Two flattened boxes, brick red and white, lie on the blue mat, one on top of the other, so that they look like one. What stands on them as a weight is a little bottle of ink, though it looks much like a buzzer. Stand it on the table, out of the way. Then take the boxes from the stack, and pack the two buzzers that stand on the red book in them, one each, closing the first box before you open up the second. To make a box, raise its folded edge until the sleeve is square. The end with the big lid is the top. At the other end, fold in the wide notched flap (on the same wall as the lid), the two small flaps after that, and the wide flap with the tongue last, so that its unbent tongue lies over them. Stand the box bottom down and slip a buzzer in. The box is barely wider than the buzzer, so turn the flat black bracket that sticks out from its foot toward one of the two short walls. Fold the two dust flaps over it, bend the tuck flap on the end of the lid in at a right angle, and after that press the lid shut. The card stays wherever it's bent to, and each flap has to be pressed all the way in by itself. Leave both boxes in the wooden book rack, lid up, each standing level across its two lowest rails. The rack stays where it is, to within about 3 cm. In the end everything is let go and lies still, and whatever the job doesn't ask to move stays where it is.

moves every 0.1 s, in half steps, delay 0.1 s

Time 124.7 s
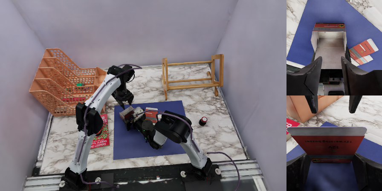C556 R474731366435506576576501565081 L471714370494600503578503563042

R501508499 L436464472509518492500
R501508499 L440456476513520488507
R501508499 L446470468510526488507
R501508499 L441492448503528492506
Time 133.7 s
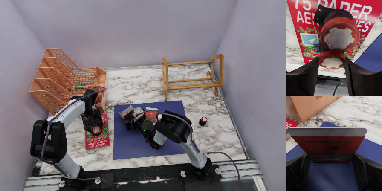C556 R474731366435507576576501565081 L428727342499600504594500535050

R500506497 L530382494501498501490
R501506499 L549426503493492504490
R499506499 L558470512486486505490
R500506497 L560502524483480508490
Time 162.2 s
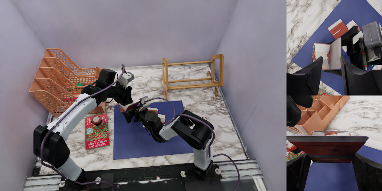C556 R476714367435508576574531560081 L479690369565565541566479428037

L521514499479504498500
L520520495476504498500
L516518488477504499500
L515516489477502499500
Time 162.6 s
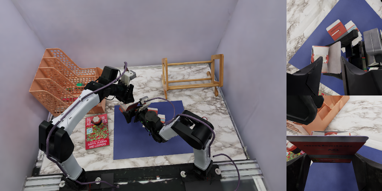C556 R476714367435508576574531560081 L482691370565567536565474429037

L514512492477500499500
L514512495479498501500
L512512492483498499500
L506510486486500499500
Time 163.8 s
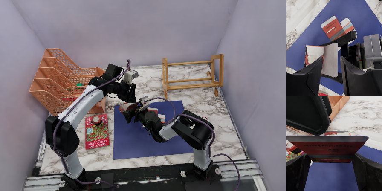C556 R476714367435508576574531560081 L484693370565571528566466433037

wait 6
L499510496500500497500
L498516491
L498522486499500493500
L496514484500500492500
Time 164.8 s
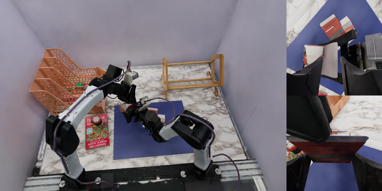C556 R476714367435508576574531560081 L484696369565572526566464434037

L499494493506500492500
L500474500510498490500
L501462507513498491500
L500464506513498491500
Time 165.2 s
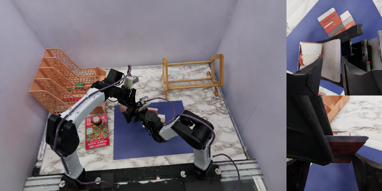C556 R476714367435508576574531560081 L484701367565572523566461435037

L487472518512498495500
L472478531511498498500
L473480530511500498500
L470484533510500499500
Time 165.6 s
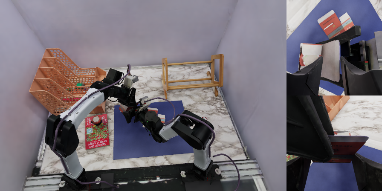C556 R476714367435508576574531560081 L483700367566571524566461435037

L473484533507502502500
L473476527521502502500
L469472520532500503500
L474478507532500503495
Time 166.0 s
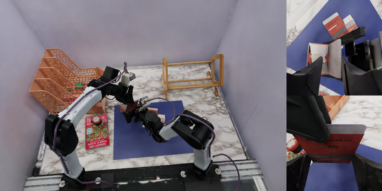C556 R476714367435508576574531560081 L481699370566570526566463434037

L479476501534500501495
L490466507533500500500
L495472507531500498500
L496480504527500500500
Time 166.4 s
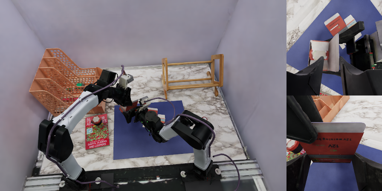C556 R476714367435508576574531560081 L479697368567567532565468431033

L497486503523500501500
L498484507518500502500
L497484511517500503500
L495486513514500503500
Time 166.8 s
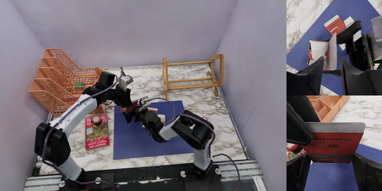C556 R476714367435508576574531560081 L479697367568565535564471429033

L494488511514498503500
L495488510514498503500
L495488507513500502500
L497492506508500503500
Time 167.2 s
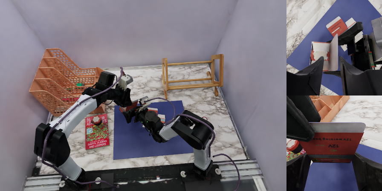C556 R476714367435508576574531560081 L479696368567564537565474428033

L498496504
L499504501
hold
hold
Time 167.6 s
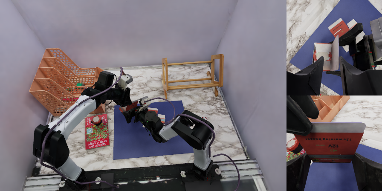C556 R476714367435508576574531560081 L478694369567563540565477427033

hold
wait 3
L500502500499500499484
L501502499499500499484
L501502499499500499488
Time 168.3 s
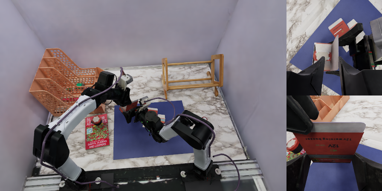C556 R476714367435508576574531560081 L478695369567563540565477427023

hold
hold
hold
hold
L501502499499500499483
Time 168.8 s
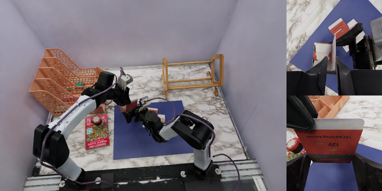C556 R476714367435508576574531560081 L478695369567563540565477427017

L500502500499500499483
L500500500499500499491
hold
hold
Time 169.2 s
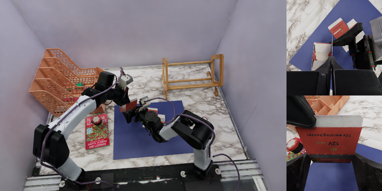C556 R476714367435508576574531560081 L478695369567563539565477427000

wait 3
L500504500486494491500
L500508500474488483500
L501510499463484474500
L500514503456482470500
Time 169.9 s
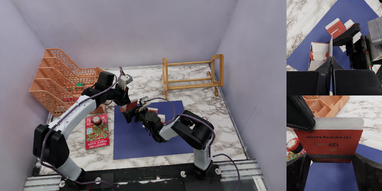C556 R476714367435508576574531560081 L479695368569562537565470430001

L497516506452480468500
L495518507450480467500
L494520508449480468500
L494522508449480468500
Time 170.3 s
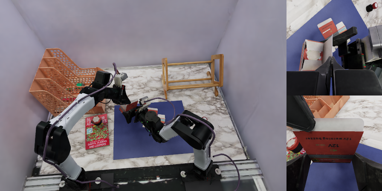C556 R476715367435508576574531560081 L479695368575558531564447444000

L493524507449480468500
L493526507449480468500
L491524505450482470500
R499496501 L491524505452482468500
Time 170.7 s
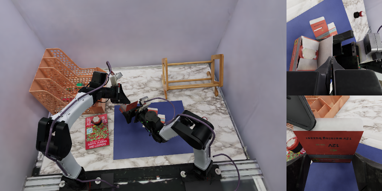C556 R476715367435508576574531560081 L478696368582551526557426464001

R499496501 L493524504452482468500
R499496501 L493524501452482468500
R499494501 L494522503452484471500
R499494501 L494522503452484471500
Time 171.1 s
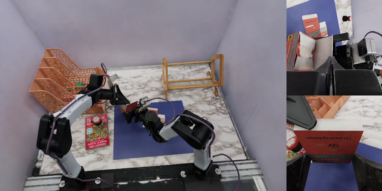C556 R476715367435509576574531560081 L477697368587542524546413485001

R499494501 L493524501452484471500
R499494501 L493524501450484470500
R499494501 L492526500450484470500
R499494501 L493526501450484470500
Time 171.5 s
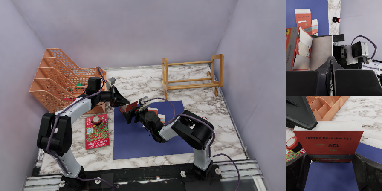C556 R476715367435509576574531560081 L477698368591534523533406507001

R499494501 L494526497450484470500
R500494503 L494526497450484470500
R500494503 L496524498463490477500
R500494503 L496522501474494486500
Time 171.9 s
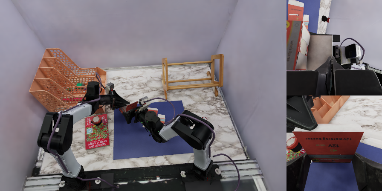C556 R476715367435509575574531560081 L477699368594524525517405527001

R500494503 L499520501486500497521
R499494501 L501518499496502504521
R499496501 L504508502511506512532
R500508500 L507496505525508521516
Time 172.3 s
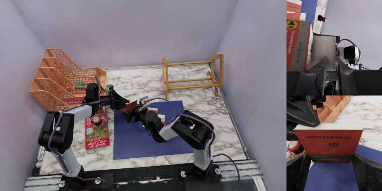C556 R476713367435506576573531561081 L476699368594522526513406533022

R500512500 L507490505537512528512
R500508500 L510486502544514533500
R500510500 L511486498548516537500
R501510501 L507484496549518539500
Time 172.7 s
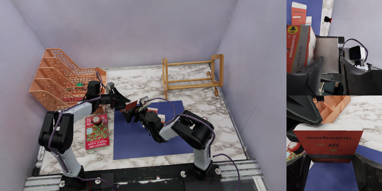C556 R476713367435506576573531561081 L477700369593528524524405520036

R500510500 L503482497552518539500
R500510500 L500484497554518540500
R500510500 L499486496554518540500
R500508500 L499486496552518542500
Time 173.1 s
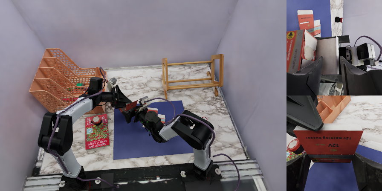C556 R476713367435506576573531561082 L478700368590538523539408498036

R500506500 L497482497554518540506
L496480498554518540506
L496480498554518540506
L496478501554520540500
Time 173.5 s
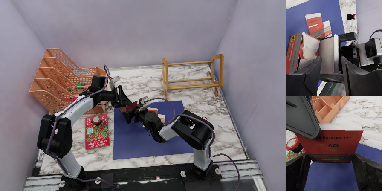C556 R476714367435508576574531560082 L478701367585547524552418476042

L496476501554520540500
L494476503554520540500
L491482502551518537500
L490486504550516536500
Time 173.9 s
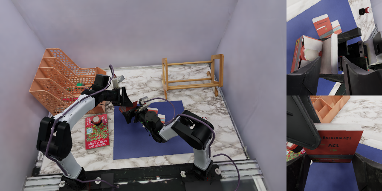C556 R476714367435508576574531560082 L479701367579555527561435456043

L490488507541512530500
L490488507530508521500
L490488504519506515500
L491488502512504510500
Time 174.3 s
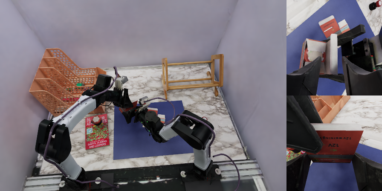C556 R476714367435508576574531560082 L479701367574559531564449443043

L493486498510502507500
L494486497507502507500
L496484498507502505500
L499484499506502503500
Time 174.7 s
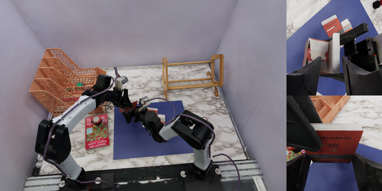C556 R476714367435508576574531560082 L478702367573561532566453441043

L501486501
L503488503
L504490504
L503494503
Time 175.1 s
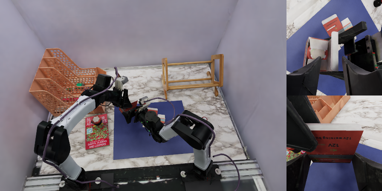C556 R476714367435508576574531560082 L477700367572561533566455440043

L503496503
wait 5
L482512519503500503500
L463524540505502506500
L456530549508504506500
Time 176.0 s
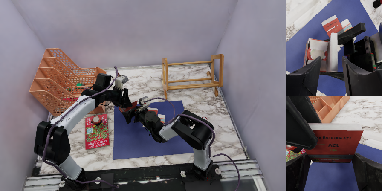C556 R476714367435508576574531560082 L477699368572560533565456438043

L453538552507504505500
L459552544503506503500
L469552540501506501500
L478554529500506500500
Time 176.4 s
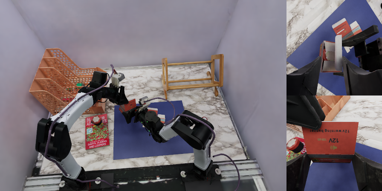C556 R476714367435508576574531560082 L471701374571561536566461436043

L481552520
L485550511497504497500
L486552505494504497500
L486558499490504498500
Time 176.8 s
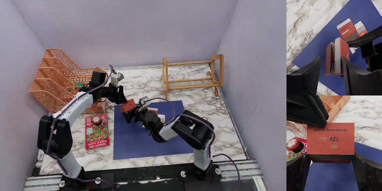C556 R476714367435508576574531560082 L470703377571560537566462435043

L485566492489502500500
L485570490490502501500
L483570488492502500500
L488558490493502501500
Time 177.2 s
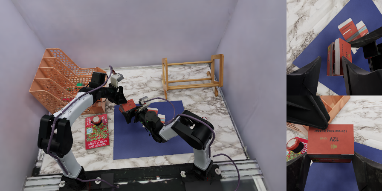C556 R476714367435508576574531560082 L469706378571560537565462434043

L492546491496502501500
L492540494
L493540493
L492540491493502501500
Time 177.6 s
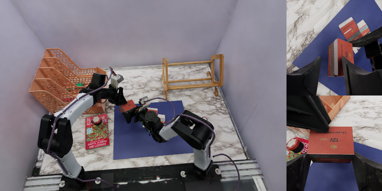C556 R476714367435508576574531560082 L469707378571559537565463434043

L490542490493502501500
L490542490493500501500
L490542490493500501500
L492538491493500501500
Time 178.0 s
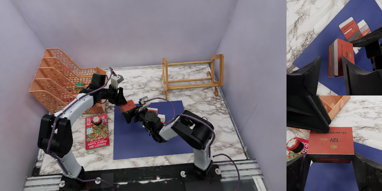C556 R476714367435508576574531560082 L469708377571560537565463434043

L494524497
L494516500
L494516500
L494516497
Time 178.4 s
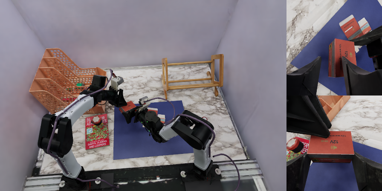C556 R476714367435508575574531560082 L469710377572559536564462434043

L494514497
L493512498
R500496500 L494510497
R499494501 L494508497
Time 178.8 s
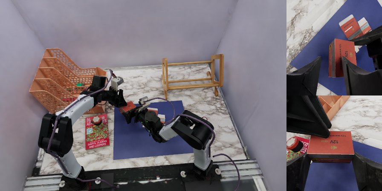C556 R476715367435509575574531560082 L469711376572559535564461434043

R499494501 L494508497
R499494501 L494508497
R499494501 L494508497
R499494501 L494508497
R499494501 L494506497
R499494501 L496506498
R499494501 L496506498
R499494501 L496506498
R499494501 L496506498
R500494503 L496506498
R501494501 L486478494500500503500
R500494503 L478448491501500501500
R500494503 L469420487506500500500
R503490506503504503490 L473410492510500499500
R512502510507496499490 L467390487513502496500
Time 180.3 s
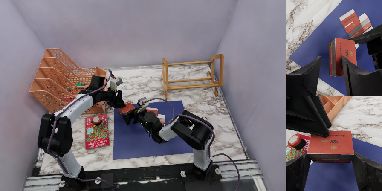C556 R474715365433509573572531562082 L466711374571563533566460436044

R515520510507484493490 L467378482514504495500
R518536508508476488490 L467374479516504494500
R518550508509470483490 L462380465516502496500
R512566495507462478490 L461384452519500496500
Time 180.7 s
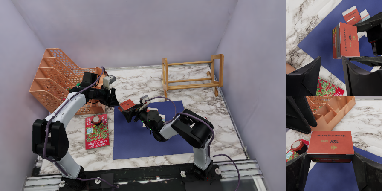C556 R476711369430500572569529566081 L457704372567566534569461439044

R495582477504454472490 L467382449523500498500
R488588470503446468490 L480392437537494501500
R487584471504440469490 L492416423544488506495
R488574473501450472490 L504440436539490504500
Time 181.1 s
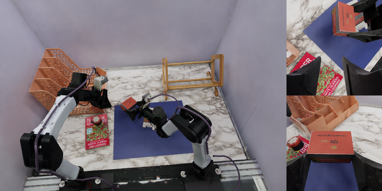C556 R478712372421497562560521577081 L448696363562568539573467441044

R494586467497448470490 L506440451544488506492
R497598459493446469490 L506438465549486506495
R497600459490450468490 L507448472544486503500
R503606462489448467490 L500448462547486503495
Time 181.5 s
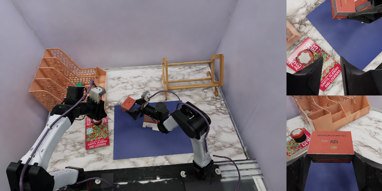C556 R477713373411496546546510588082 L445697349551570549580482443035

R504608458489444467490 L496444466551484505495
R502602458486452470490 L502452476542488502500
R507608458484448468490 L512446495536492494500
R510612452484444465490 L519440521527496488500
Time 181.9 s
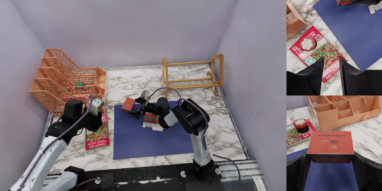C556 R478716373405498530530501595081 L441697340540568561584498446031

R510614452486440464490 L525448524522498485500
R516618453484440465490 L530450521520502484500
R513618447480452469490 L533448521521504481500
R511614441475464476490 L535446520521504481500
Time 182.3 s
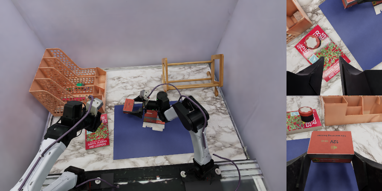C556 R478720375401504511511490599081 L439697340537568563586502449031

R511602438471474480490 L533448518521504481500
R511586444471480483490 L529452517520504484500
R510574449471484483514 L519458515516504488500
R512568454471486483507 L511470512512504492500
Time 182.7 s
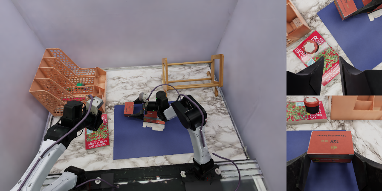C556 R478725373400507504503489599082 L442693341541563567586499448031

R510568455471488483506 L505484509506502497500
R510568455469488485500 L501490507
R512568457469490485500 L497494506
R511564462469492485500 L497496503
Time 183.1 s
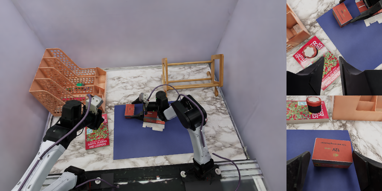C556 R478726372400507501500487599087 L444691342544559568585499447031

R511560465469494485500 L497496503
R511560471468498483500 L497496503
R535540470466500475500 L496498501
R559522473463502466500 L496502501
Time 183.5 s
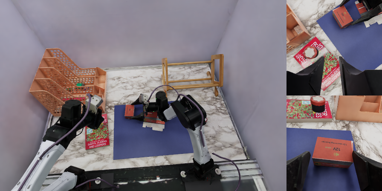C556 R478726371400507498497486599087 L444690343544558569585499447031

R579518473462506456500 L496506498
R591518478465510453500 L496506498
R569522469463524458500 L497504497
R540520458462536462500 L496504498
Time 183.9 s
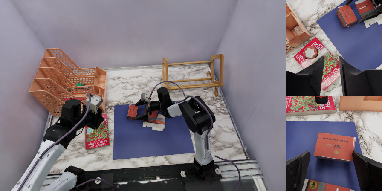C556 R486725369402520497496495600087 L444690343544558568585499447031

R519510458464546467500 L497504497
R508494465466552472500 L496504498
R502478476471556475500 L499504499
R504454496480560478500 L499504499
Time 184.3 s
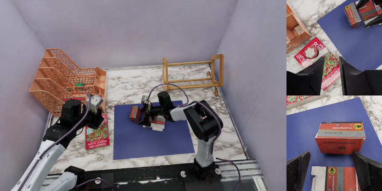C556 R490730361408537509514512598087 L444690343543558569585499447031

R504434513489562483500 L500504497
R504428519494562484500 L499504499
R499426520495562486500
R496424523496562487500
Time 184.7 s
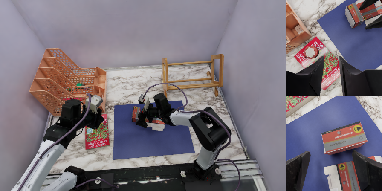C556 R489725359416548526538517591087 L444690343543559569585499447031

R495426524498564489500
R490424528499564490500
R489432529500564489500
R489444526499564487500
